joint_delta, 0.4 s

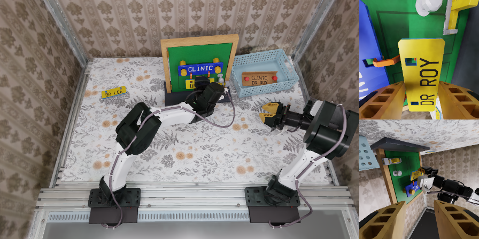R joints -30 104 56 -60 -80 78, 309 -295 144, 45 88 -18, -88 47 12, 38. L joints -52 124 87 5 -50 64, 449 -41 151, 94 7 -35, -35 -3 -94, 45. Camera -181 22 950, 49 3 -87, 0 -100 -3

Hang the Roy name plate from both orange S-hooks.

R500500500500500500501 L504508507498505503455
